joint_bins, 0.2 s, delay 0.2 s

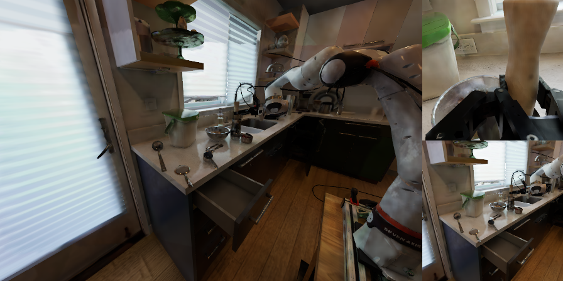R joints -23 31 -10 -91 105 129 71, 780 -310 197, 93 29 -23, 24 -95 -21, 36. Camera 234 582 377, 62 -69 -37, -74 -67 1

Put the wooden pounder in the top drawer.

128 123 126 141 112 129 152 0
